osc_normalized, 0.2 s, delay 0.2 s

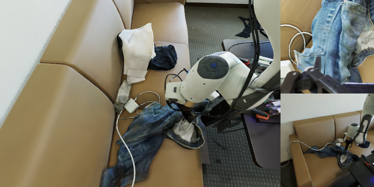R 414 95 192, 0 0 -100, -62 78 0, 89. Camera 568 312 789, 5 -44 -89, -100 -9 -1

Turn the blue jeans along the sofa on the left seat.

[-0.001, -0.005, -0.029, -0.001, -0.003, -0.010, -1.00]
